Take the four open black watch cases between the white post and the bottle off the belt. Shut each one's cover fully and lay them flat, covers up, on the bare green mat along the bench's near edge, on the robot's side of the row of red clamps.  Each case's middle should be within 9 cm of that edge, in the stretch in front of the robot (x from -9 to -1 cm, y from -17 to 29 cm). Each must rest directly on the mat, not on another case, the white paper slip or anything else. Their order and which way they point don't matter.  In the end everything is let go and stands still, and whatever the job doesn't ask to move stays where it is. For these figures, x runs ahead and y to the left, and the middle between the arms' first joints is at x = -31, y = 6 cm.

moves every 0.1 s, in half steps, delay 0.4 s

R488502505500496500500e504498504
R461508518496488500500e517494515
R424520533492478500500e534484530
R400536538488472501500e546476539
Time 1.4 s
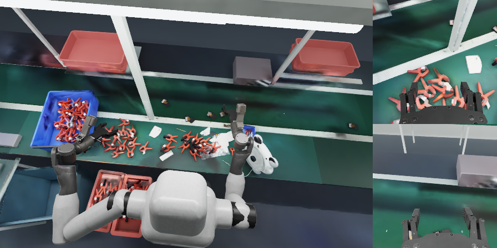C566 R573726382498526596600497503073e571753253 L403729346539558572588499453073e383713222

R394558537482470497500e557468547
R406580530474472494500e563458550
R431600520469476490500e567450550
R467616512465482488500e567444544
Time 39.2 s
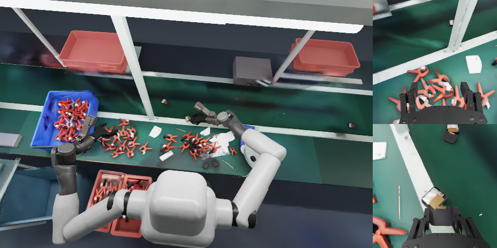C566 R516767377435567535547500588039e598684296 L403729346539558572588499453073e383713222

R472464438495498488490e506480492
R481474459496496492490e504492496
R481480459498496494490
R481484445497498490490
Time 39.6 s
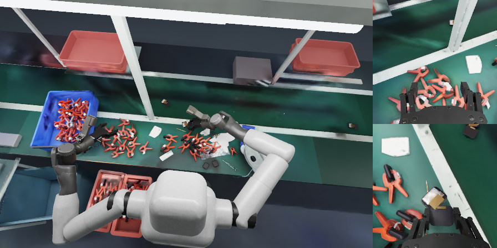C566 R510758362445578530548500588039e601674294 L403729346539558572588499453073e383713222

R474482429497498488490
R481486455500498494490
R483494453500494494490
R486502441499496490490
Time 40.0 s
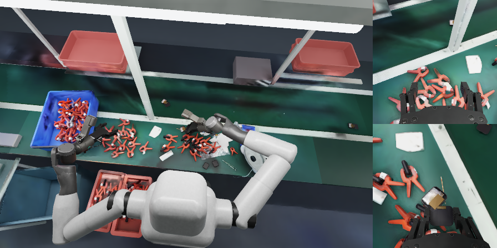C566 R507754352451583527547500588039e602671292 L403729346539558572588499453073e383713222

R480504427499496490490
R485502451500496494490e498506502
R489510453502494496490e500512504
R490518442504496494490
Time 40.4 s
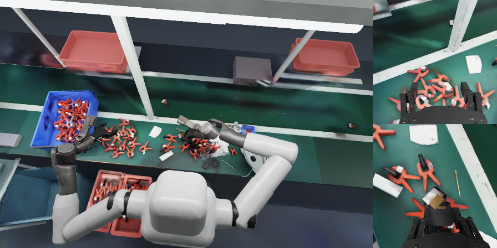C566 R504753341456586525546498589039e601668292 L403729346539558572588499453073e383713222

R489524425502496492490
R491518450500496494490
R493524452502494496490
R497534448506496494490
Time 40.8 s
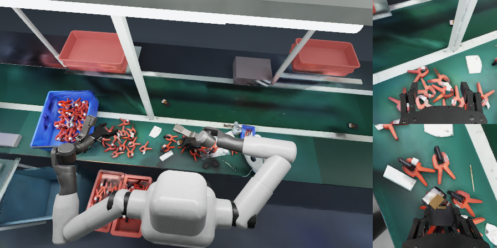C566 R502754330460588526544494589039e601669293 L403729346539558572588499453073e383713222

R496544428502494492490
R497526454500494496490e493522510
R500530460502494496490e493530510
R501542458506496494490
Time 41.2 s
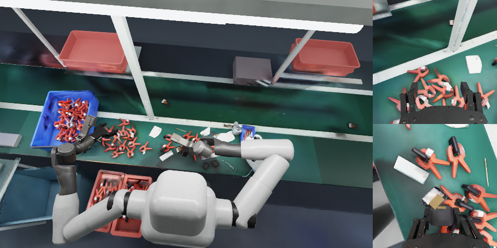C566 R501759320464589527542490590038e599670294 L403729346539558572588499453073e383713222

R499536458502496496490
R502532472502496496490
R505538484
R511536483499498482490
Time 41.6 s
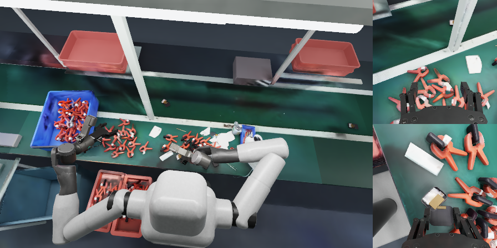C566 R501765311467590529539486591038e597674296 L403729346539558572588499453073e383713222

R515526491498498466490
R504514502500498464490
R498512506500498464490e406488536
R494508506500498464490e398482528
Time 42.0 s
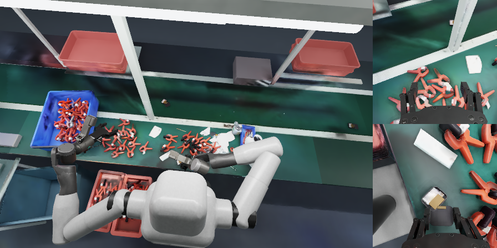C566 R503773306471591529537483591038e593678299 L403729346539558572588499453073e383713222

R492506506500498464490
R492502506503498480514
R493500508504500496513
R500500502500500500509
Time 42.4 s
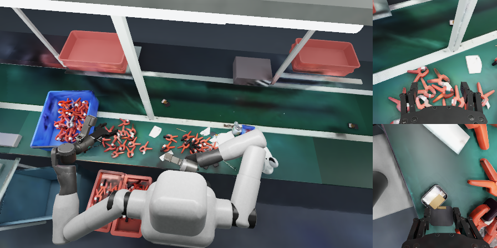C566 R505777304497596527531476592038e577676306 L403729346539558572588499453073e383713222

hold
hold
hold
hold
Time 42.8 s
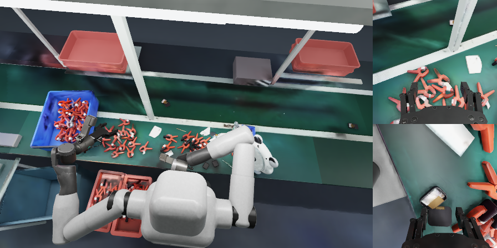C566 R504777305508596528527471592049e565674309 L403729346539558572588499453073e383713222

R520496493498498504500
R537492486496496506500
R543492483496498504500e551480487
R533492486498498504500e537478488
R524494493
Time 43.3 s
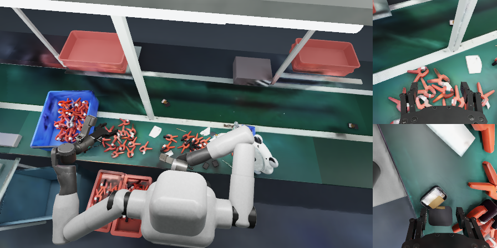C566 R505777305507596527527472592050e566673308 L403729346539558572588499453073e383713222

R512500503494496506460
R505504512491492513460
R505504516493494512473
R505504512493496512492
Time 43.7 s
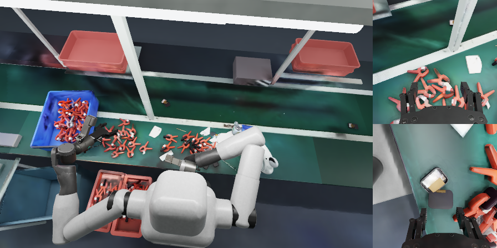C566 R511776302503597526526474593050e576671306 L403729346539558572588499453073e383713222

R503504512493494512500e535494484
R505504514493494510500e525484484
R507504516496496506500
R507502510
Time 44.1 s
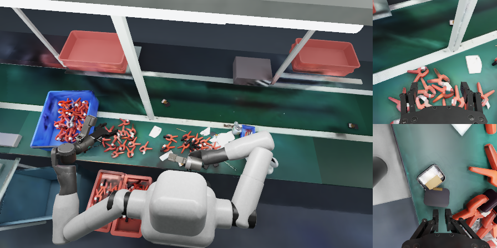C566 R513776304494598521522481596011e585674303 L403729346539558572588499453073e383713222

hold
hold
hold
R490500499
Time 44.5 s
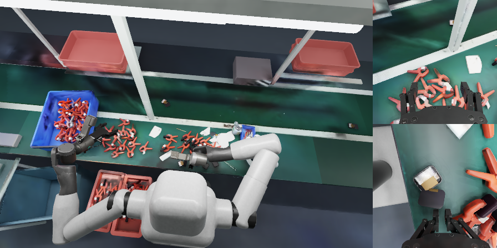C566 R513777307487598516519486597011e591673300 L403729346539558572588499453073e383713222

R480500497
R470490498
R468482498e467476512
R468482500e465472510
R472486506
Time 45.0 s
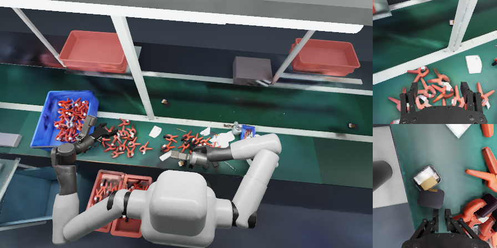C566 R512777307487598516520486597011e590673301 L403729346539558572588499453073e383713222

R474494504
R474500504
R476506501
R478510499e471496510
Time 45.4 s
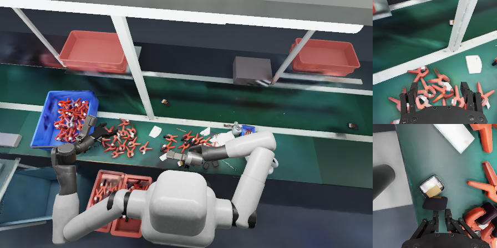C566 R507775306487598516520487597011e584670303 L403729346539558572588499453073e383713222

R474510502e469496510
R476508505
R478504505
R480504503
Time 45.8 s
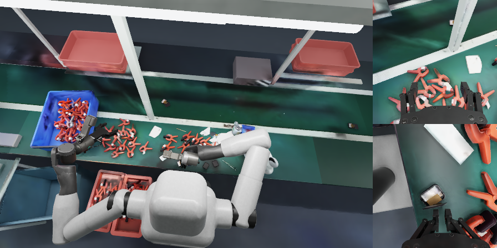C566 R502775306487598516520486597011e579670305 L403729346539558572588499453073e383713222

R482506503
R484508501
R490504501
R494508498
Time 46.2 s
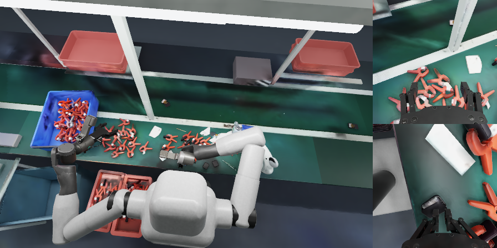C566 R498776307487598516520486597011e574670306 L403729346539558572588499453073e383713222

R494512498
R496510498
R498506500e504512502
Re504512502
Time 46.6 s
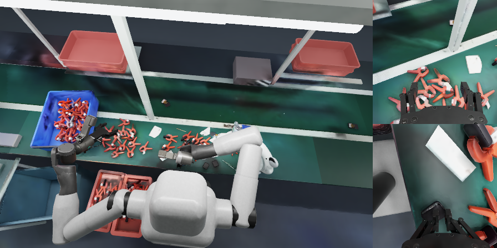C566 R496778308487598516520486597011e572671307 L403729346539558572588499453073e383713222

hold
hold
hold
R514480501498500502500 L523510515500498498500
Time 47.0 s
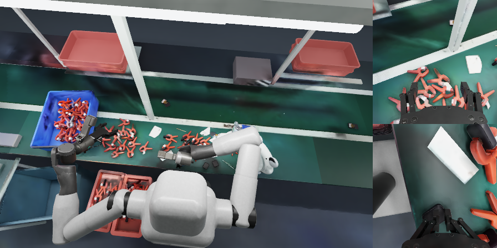C566 R495779307487598516519486597010e571673307 L403729346539558572588499453073e383713222

R526460500496500502500 L546522529500496494500
R536450498496498502540 L566526528498498494493
R540452494496498504540 L570524524498498494493
R544454491494498504535 L571522522498498494500
R526470494496498502517e527458476 L547514513
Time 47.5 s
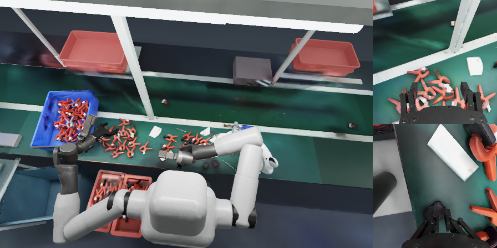C566 R497777307487598515520488597010e575672306 L405730348538557573589498455073e383714223

R530476498498500502507e526458472 L549514511500498496500e495500514
R552474497 L559518516500494496500e495500518
R562470496496502502500 L573526514498498496500
R538480496 L551514511
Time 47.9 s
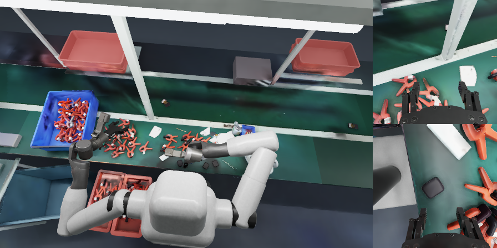C566 R505768306484598511519492598054e587666301 L417735353538557573590494457066e383718228

R540484502498502502500e534474462 L551512511498498496500
R554484503498502502500e545472449 L559516516498494496500
R567482510498506502500 L573522516498496496500e497506544
R542488505 L549512509e492496531
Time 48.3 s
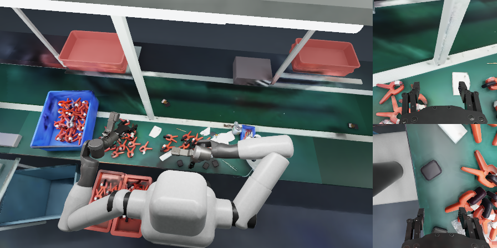C566 R514763305483598509519495598058e596660293 L428739356537557574592491461066e382720232

R541490510498504502500 L549514509498496500500
R553490511498504504500e541496447 L557518519498492498500
R565488516498510504500 L575520519498496496500
R543492509500506502500 L551512513
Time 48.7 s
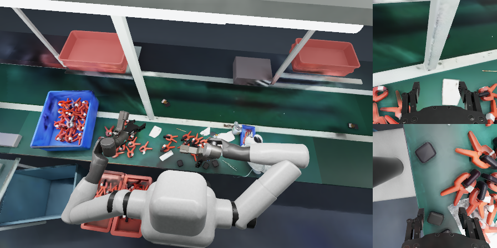C566 R524760306481598507521497598058e605657284 L438743359535557574593488465066e383722239

R539494512500508502500 L549512517500496500500
R551492515500508504500 L554518525498490500500
R561490520500512506500e546536435 L572522526498490498500
R541492514500510504500e535538456 L551512519498494498500
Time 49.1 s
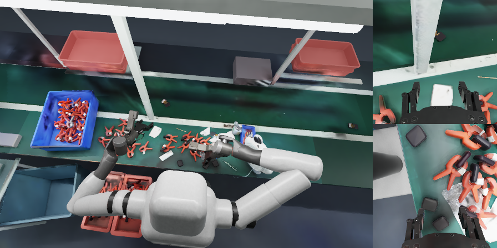C566 R534758308479597507524498597058e613657274 L449747362532558575594487469066e385727248

R539494516500510504500 L549514523498494498500
R551492519500510506500 L548520537498490502500
R562490524502514506500 L562526538496490500500
R541492516502510504500e522540461 L544516527498492500500
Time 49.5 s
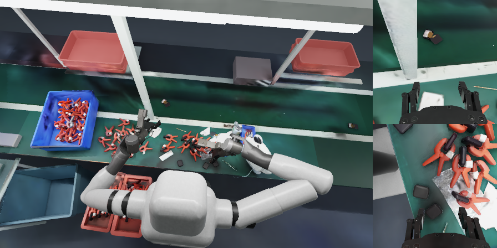C566 R544756311477597508530499595058e619661264 L459751367527559576596487476066e393735257

R535492512500508504500e518544465 L534516534498492502500
R537490512500510506500 L527522552498488504500
R547488517502512504500 L536524560498486502500
R531492512502508502500 L525516541498490500500
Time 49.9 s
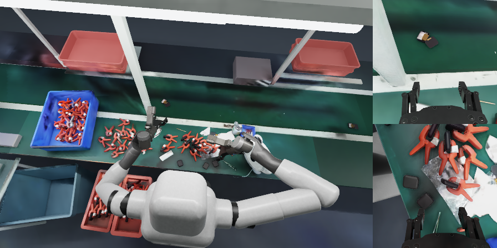C566 R554755315475596511536499593058e624666254 L468755373520561577598488484066e405743267

R510496505 L511514543498490502500
Re504518496 L496516562498484506500
Re504518496 L498520570498484506500
L501512546498490502500
